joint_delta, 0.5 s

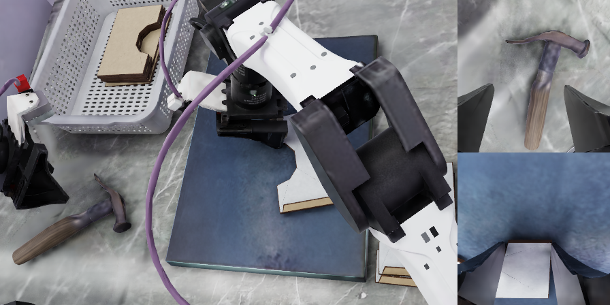R joints 38 139 125 -70 -17 -62, 367 7 41, -10 29 -95, 98 19 -5, 50. L joints 21 83 59 -60 32 60, 253 339 101, 29 -46 -84, -68 -72 16, 76. Camera -19 -189 717, 43 33 -84, 13 -95 -30

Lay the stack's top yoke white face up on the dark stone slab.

R501496497515512511458 L517523402531539625501
